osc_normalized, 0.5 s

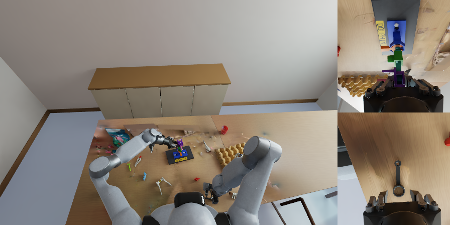R 223 -242 30, 0 -2 -100, 99 -16 0, 52. L 574 -23 179, 15 -70 -70, 98 21 0, 22. Camera -54 53 1290, 66 -1 -75, -4 -100 -2

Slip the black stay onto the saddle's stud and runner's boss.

[-0.003, -0.001, -0.066, 0.000, 0.000, 0.000, -0.17, 0.000, 0.000, 0.000, 0.000, 0.000, 0.000, 0.99]
